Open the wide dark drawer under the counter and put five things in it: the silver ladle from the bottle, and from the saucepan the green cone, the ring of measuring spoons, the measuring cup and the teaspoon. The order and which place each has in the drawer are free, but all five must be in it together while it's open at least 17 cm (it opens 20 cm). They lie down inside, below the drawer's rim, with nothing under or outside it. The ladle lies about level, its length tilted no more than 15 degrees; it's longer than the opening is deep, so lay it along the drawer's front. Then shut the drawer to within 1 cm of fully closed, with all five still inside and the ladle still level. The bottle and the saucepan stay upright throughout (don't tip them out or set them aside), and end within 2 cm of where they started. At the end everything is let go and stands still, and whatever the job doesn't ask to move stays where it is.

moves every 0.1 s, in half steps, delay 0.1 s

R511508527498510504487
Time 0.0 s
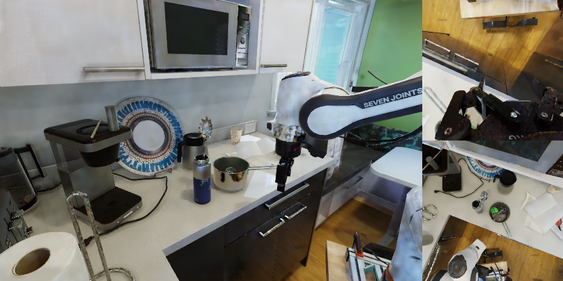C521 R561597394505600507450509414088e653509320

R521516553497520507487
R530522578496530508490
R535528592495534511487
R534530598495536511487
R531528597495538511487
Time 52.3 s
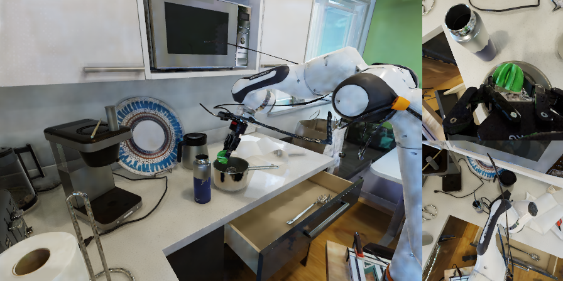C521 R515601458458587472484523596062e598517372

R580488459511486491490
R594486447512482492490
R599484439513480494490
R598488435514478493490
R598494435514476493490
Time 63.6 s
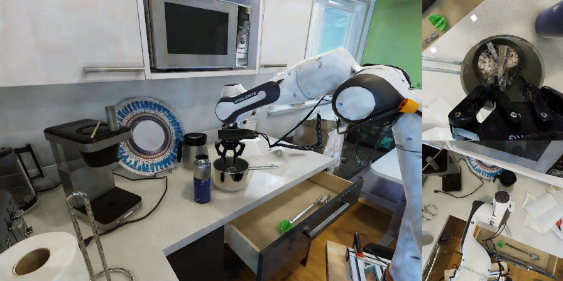C521 R521611462500600501400500500041e592518368

R503496498
R503496498
R503496498
R503498498
R503498498
R503498498
R502498496
R503528498504498499493
R503558501507496500493
R502586503513492501495
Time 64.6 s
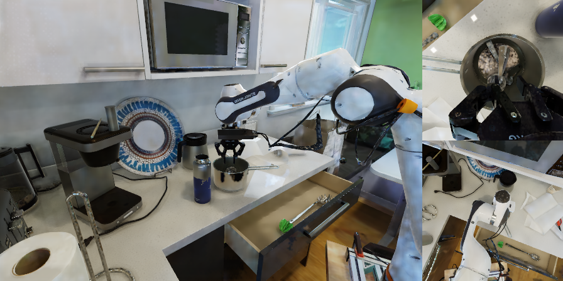C521 R522612462500600501400500499037e591518368

R501592504513494501500
R501588504512494499500
R499576506509496499500
R497568507507496500500
R496556508507498500500
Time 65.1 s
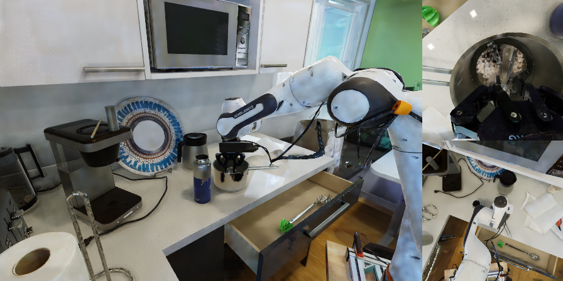C521 R522625462500600504400500497035e590519369

R496546508507498500500
R494534506
R493526504
R493518504
R495514503
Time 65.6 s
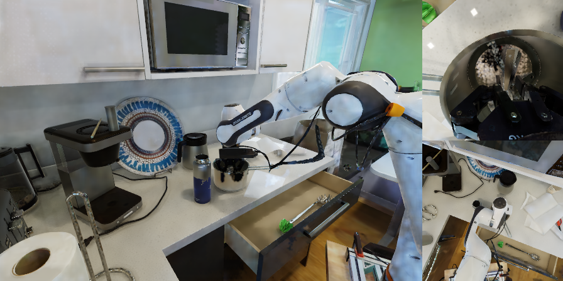C521 R523631463501600504400501497035e588521370

R495512503
R495512503
R495512503
R497512502
R498508501502500499466
R498504501502500499466
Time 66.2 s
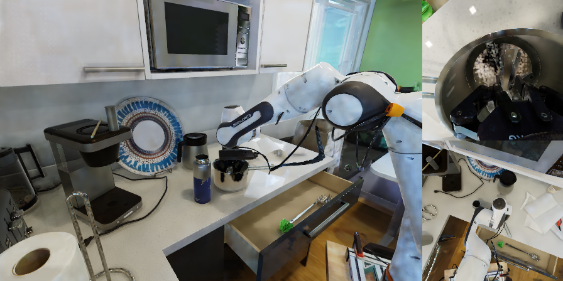C521 R522632463500600506400500496033e588521370

R499500503502500499469
R501500502502500499478
R501500502502500499478
R502500503502500499478
R502500503
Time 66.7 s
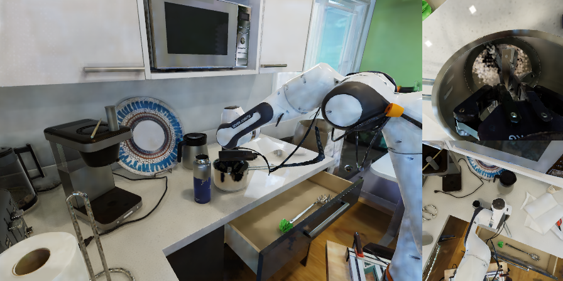C521 R522633463500600506400500496022e588521370

R502498503
R501498502
R501498502
R501470502
R501440502
R501404502
R502374499
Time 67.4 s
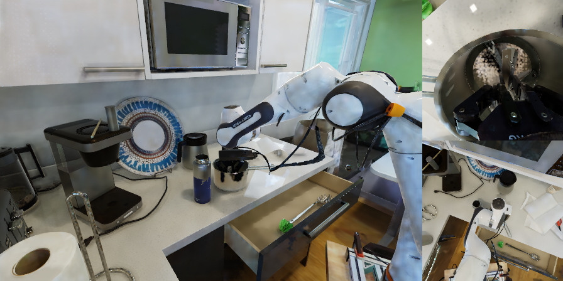C521 R522630464500600508400500495022e588520370

R504358495497502499479
R505358489494502499487
R506400487493504497495
R500500500500500500500
R500500500
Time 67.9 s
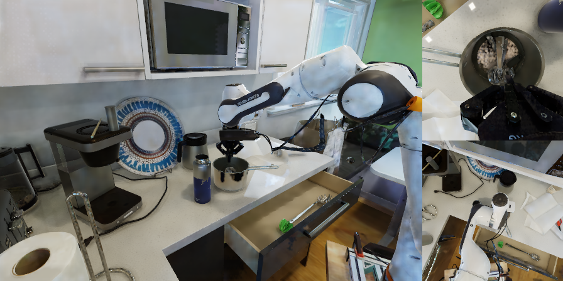C521 R521609465498600509400498495000e593516366

R500512500
hold
R498494497
R498494497
R502494489495496503536
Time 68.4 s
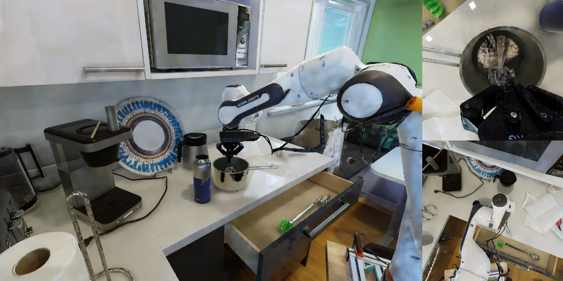C521 R521611465498600510400499495000e593516366

R505496482492492506536
R508496476488490508533
R510498472487488509523
R514498467485488510513
R513498462483488511500
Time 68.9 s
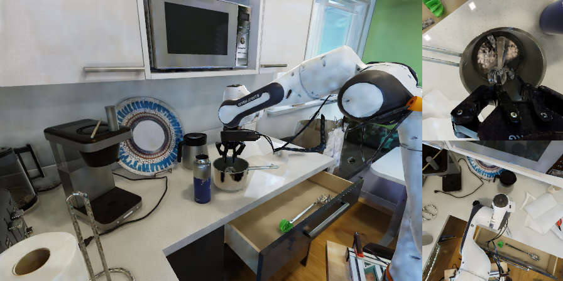C521 R522611465497600508400498491034e594516366

R514498460483488511500
R511498462485490510500
R507496467487492509500
R504496471490494507500
R502496474490496507500
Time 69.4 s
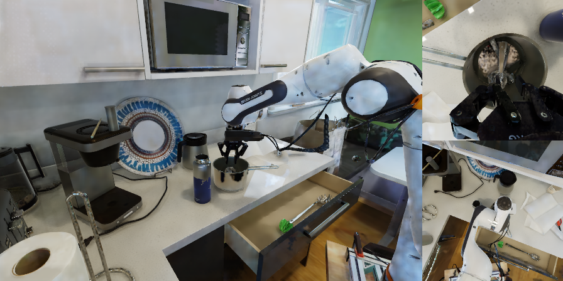C521 R523611463493600505401494487036e596515366

R502496474491496504500
R502496477491496504500
R504496481492498503500
R504496488495498503500
R503498493
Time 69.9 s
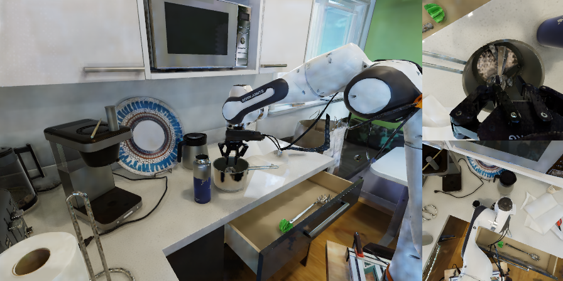C521 R523611460492600501401492486036e597514365

R502500496
hold
hold
hold
hold
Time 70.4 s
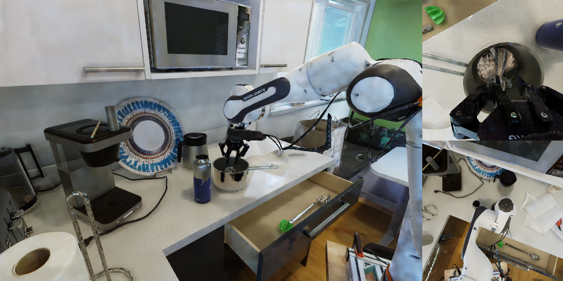C521 R524611459491600500401491486036e597514365

hold
R496530505
R494560506
R491586511502502499500
R487598516
R484594520
R486574519
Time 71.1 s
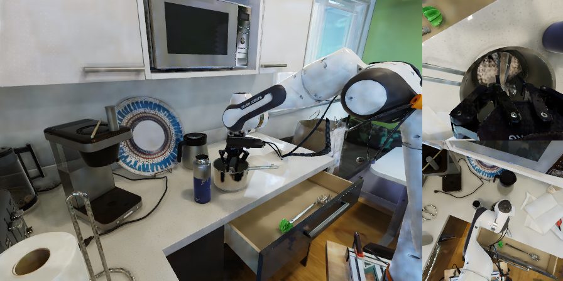C521 R524621458492600499401492486036e595515367

R486558519
R488546518
R488538518
R488536515
R488532515
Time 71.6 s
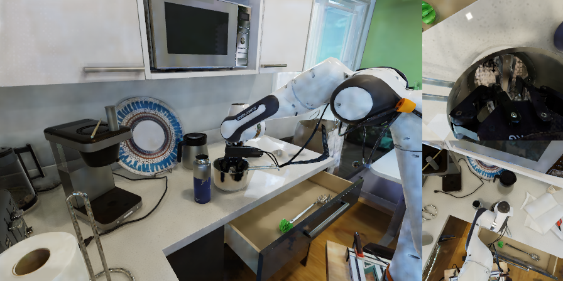C521 R523630459493600499401493487036e592518369

R490528514
R490528514
R491528516
R491524516
R491522516
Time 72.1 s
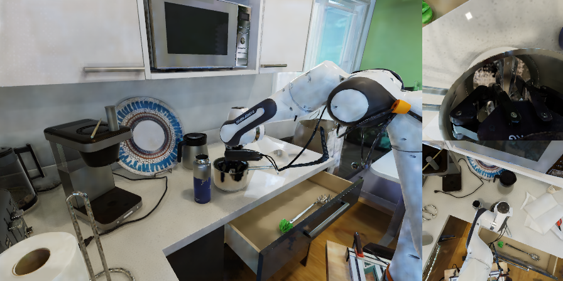C521 R523634459493600499401492487036e591519370

R491518516
R490514514
R490512514
R490510514
R491510516
R491510516
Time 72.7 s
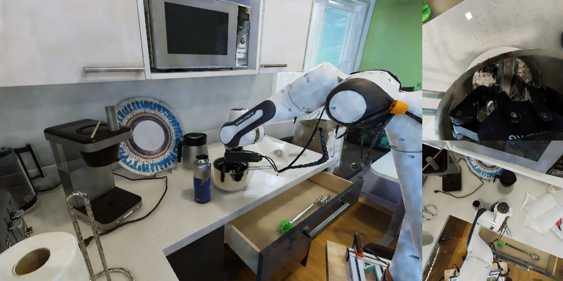C521 R523635459492600499401492487036e590520371

R493510512
R496508508503500501464
R496504505503500501464
R498500504500500500467
R498498501500500500476
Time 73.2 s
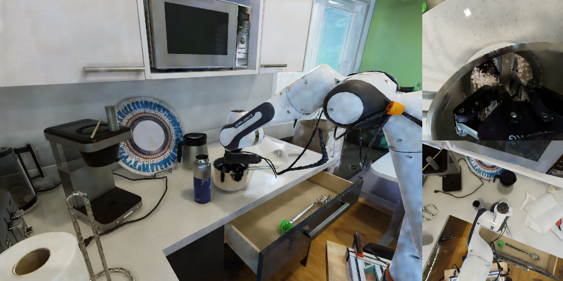C521 R522637460492600501401492487025e589521371

R498498501500500500476
R498498501500500500476
hold
hold
hold
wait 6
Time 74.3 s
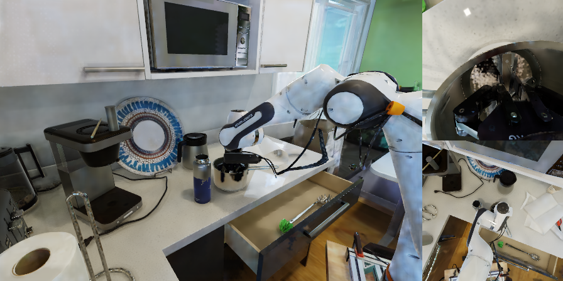C521 R522636461491600501401492486024e589521371

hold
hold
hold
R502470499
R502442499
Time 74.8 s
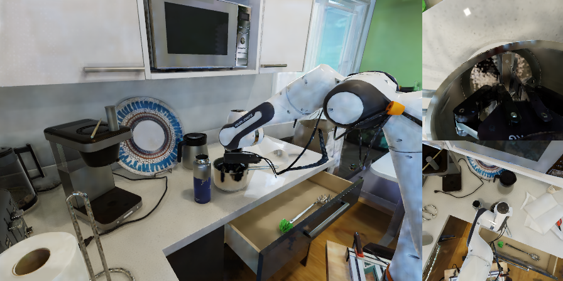C521 R521636461491600501401491486024e590520371

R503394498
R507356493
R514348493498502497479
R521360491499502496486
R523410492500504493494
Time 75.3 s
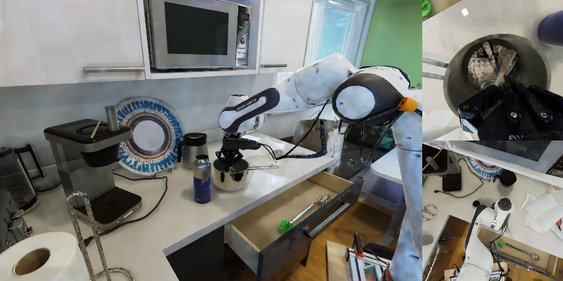C521 R519618461488599500402489485003e593517369

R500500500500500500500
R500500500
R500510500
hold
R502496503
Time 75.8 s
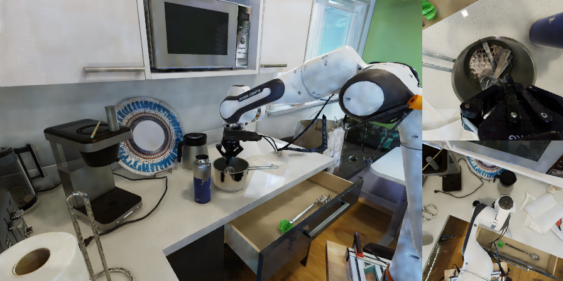C521 R519611461488599500402488484000e595516367

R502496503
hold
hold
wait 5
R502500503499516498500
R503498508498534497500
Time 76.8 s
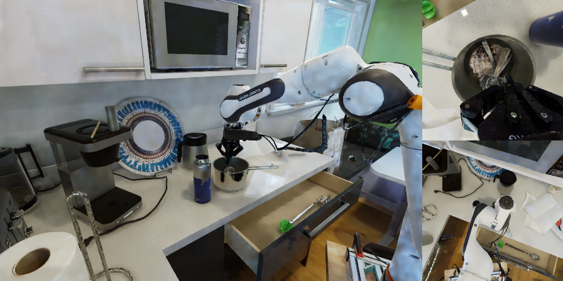C521 R519611461488599500402488485000e595516367

R503498512497548495500
R506498516497554492500
R505500518498556489500
R504500517497558488500
R504502517497558488500
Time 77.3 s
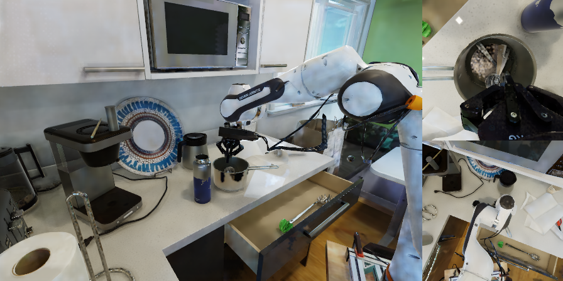C521 R519610463489599501402488514000e595516367

R504502517497558488500
R505502518496558486500
R505500518496558486500
R506500520496560486500
R506500520496560486500
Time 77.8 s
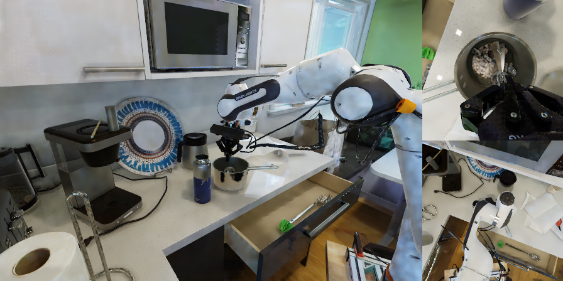C521 R520610466493600501413493548000e592518369

R505500518498552487500
R503500515498546487500
R502500511499530488500
R502502506499518491500
R503502505500510493500
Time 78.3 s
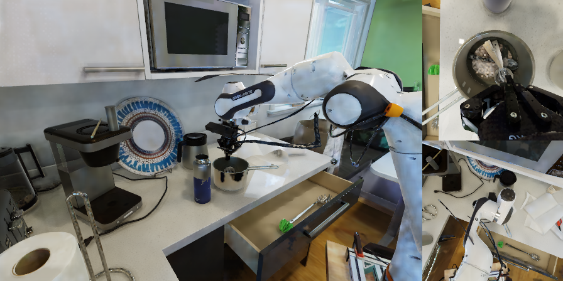C521 R520609468497600500429497570000e589520370

R504502502500506493500
R506500501500504493500
R504500499500502493500
hold
hold
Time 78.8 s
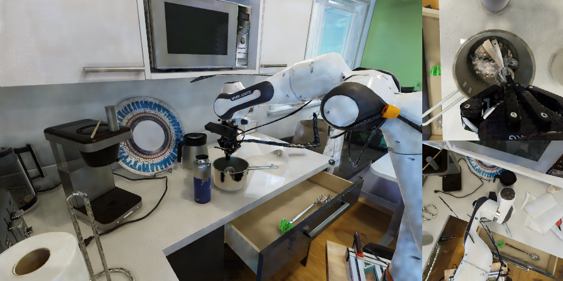C521 R520609468498600500431499572000e588521371

hold
hold
hold
hold
hold
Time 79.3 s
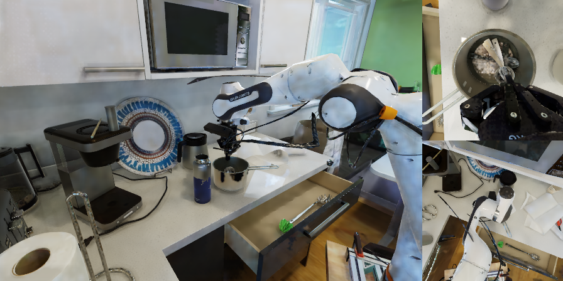C521 R520610469500600501431500573000e587521371

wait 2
R499500491502484503514
R497502485503466505509
R497504478504452507516
R497506473507446510507
R499504474507456510508
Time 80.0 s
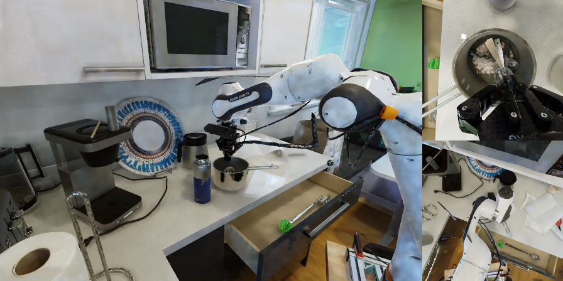C521 R520610468500600501422499563015e588521370

R503502472507458510509
R504502471507456510509
R504502471507458510507
R504502471507458510506
R506502470507458510506
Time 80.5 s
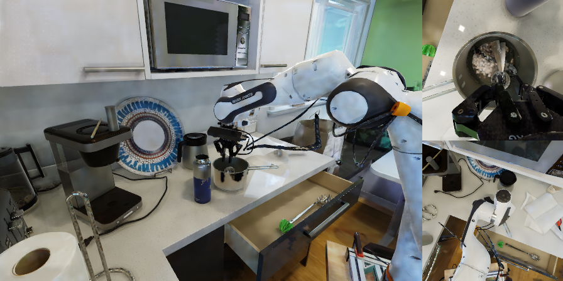C521 R519611465497600504409496542029e590519368

R506502477506468508505
R508500480504480507500
R507500486503488508500
R507500488503492508500
R505500489503492508500
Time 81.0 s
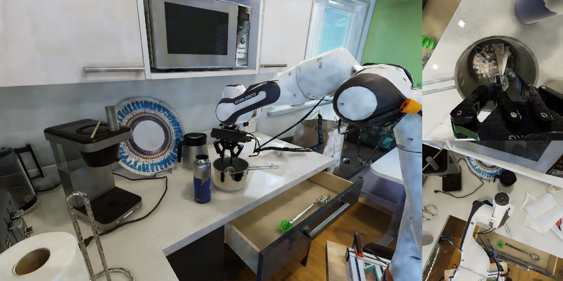C521 R519611463495600504405494530035e592517366

R503500491502492506500
R505500489502494506500
R505500489
R504502492
R502504496
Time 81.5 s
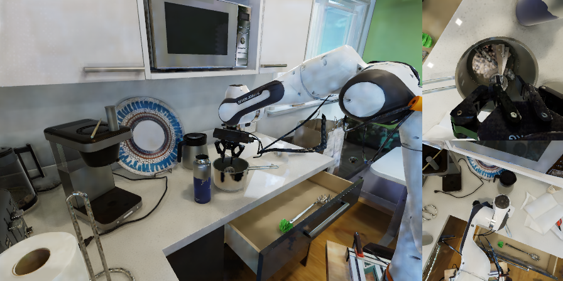C521 R519611462492600505404491527035e594515365

hold
R497502502
R498502504
R496502505
R496502505
R496502505
R496502505
R496502505
R496502505
R494516506
R493530507499502498500
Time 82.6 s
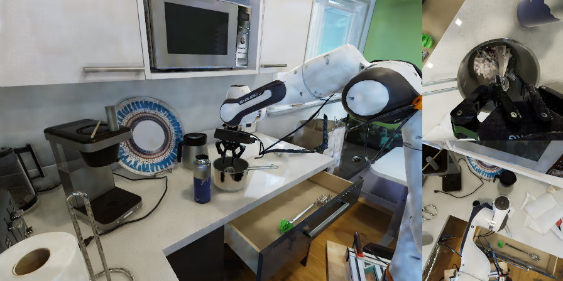C521 R520611462492600505404491527035e595515365

R491550508
R488564508
R490568507
R491566504
R494544502
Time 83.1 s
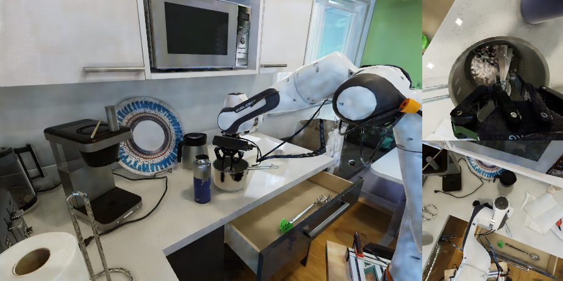C521 R519620463493600505404492527035e591518367

R494536499
R496530498
R498522497
R498524497
R499522496
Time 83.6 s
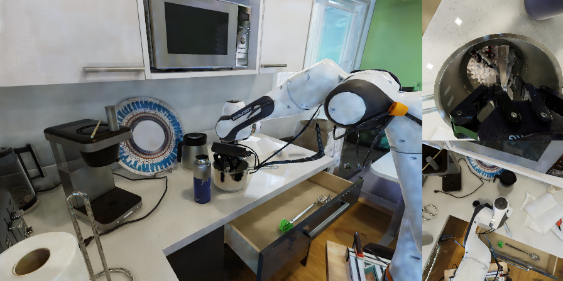C521 R518627464493600505404492528035e589520369

R498520494
R498520494
R498520494
R498518494
R498516494
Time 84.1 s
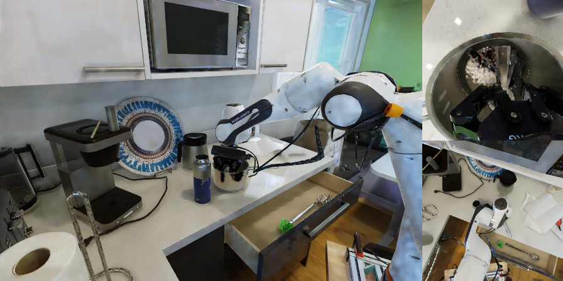C521 R518630464493600505404492528035e588521370

R498514494
R498510494
R501508494
R501504494
R501502494
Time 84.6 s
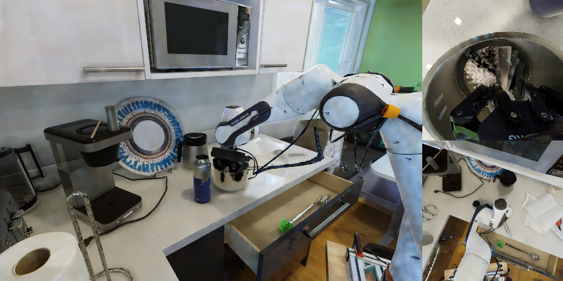C521 R518632464493600505404492528035e587522371

R500502493
R500502493
R500502493
R501500494
R501498494
R501496497
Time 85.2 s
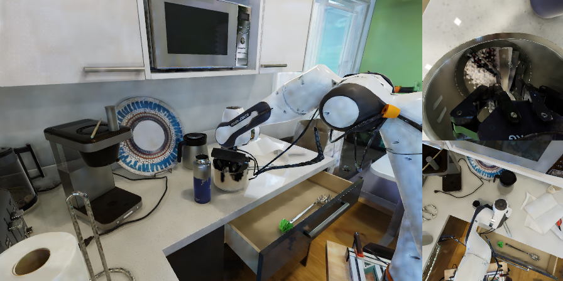C521 R518633464493600505404492528035e587522371

R501496497
R501496497
R501496497
R501496497
R501496497
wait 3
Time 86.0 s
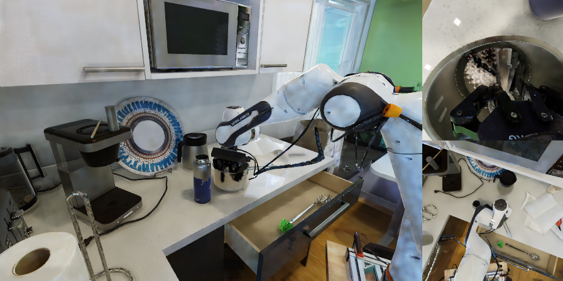C521 R518632463492600505404491527035e587522371

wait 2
R501502502
R503504501
R503504501502500499466
R501504502502500499466
R501502502502500499469
R501502502500500500475
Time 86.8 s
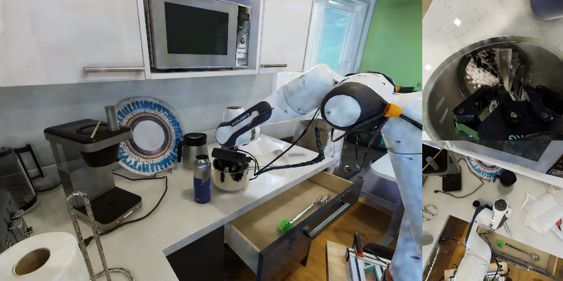C521 R518633463492600505404491527025e587521371

R501502502500500500475
R501502502500500500475
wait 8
R500498500
hold
R500494500
R500490500
R499488498
R499484498
R501482497
R501480497
R501480497
R501482497
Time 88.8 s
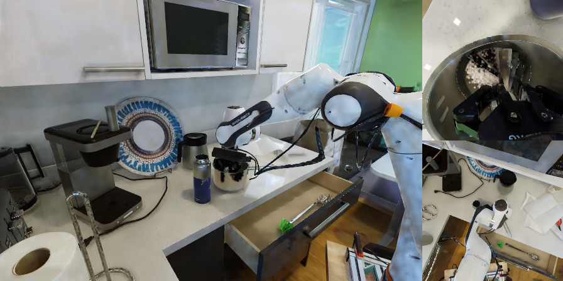C521 R518632463492600505404491527025e588521370

R502486496
R502488496
R502488496
R502488496
R502490496
R504492495
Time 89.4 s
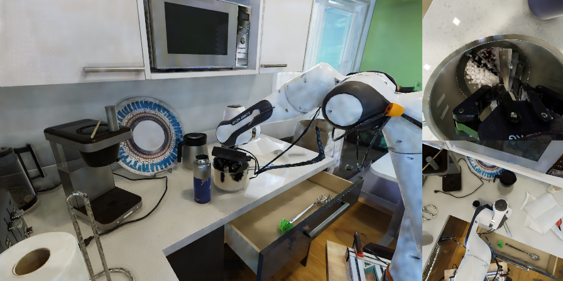C521 R518631464491599505404490527025e588521370

R502494496
R503498498
hold
hold
hold
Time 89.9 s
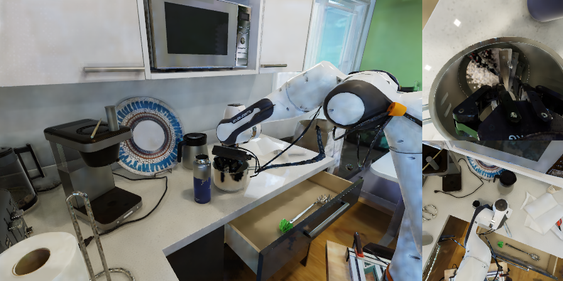C521 R518630463492600504404491528025e589520370

hold
R499496503
R501492502
R500484500
R500478500
R497470499
R497466499
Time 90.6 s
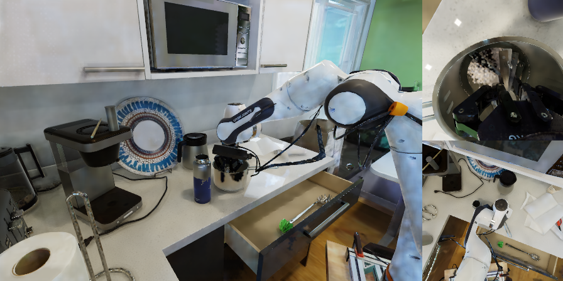C521 R519629463492600504404491527025e589520369

R497462502
R497460502
R496458505
R495456503
R493452504
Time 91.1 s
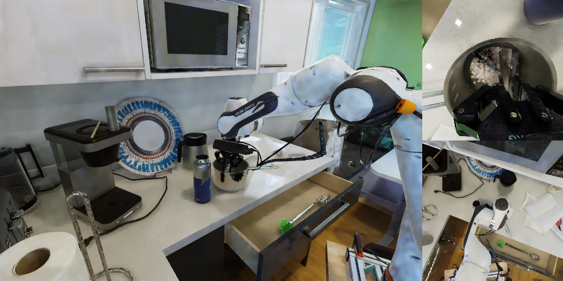C521 R519622462492600504404491526025e591518368

R493448504
R493444504
R493442504
R509432492501502497490
R524424479502500496490
